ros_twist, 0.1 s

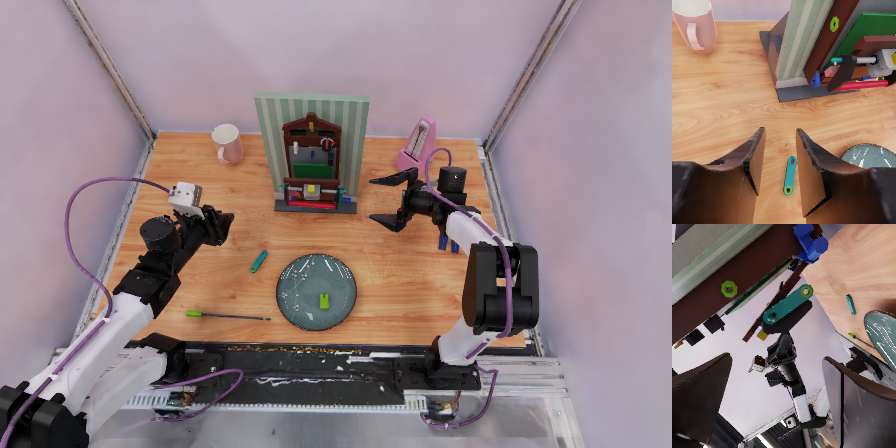R 381 -157 187, 45 82 -36, -59 -4 -81, 85. L 312 202 209, 92 -32 -21, -29 -94 19, 29. Camera -120 -49 917, 50 -1 -86, 1 -100 2

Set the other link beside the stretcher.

right_twist: {linear: {x: -0.016, y: -0.046, z: 0.033}, angular: {x: -0.40, y: -0.59, z: 0.04}}
right_gripper: {position: 0.086}
left_twist: {linear: {x: -0.021, y: -0.046, z: -0.028}, angular: {x: -0.09, y: 0.43, z: 0.53}}
left_gripper: {position: 0.029}
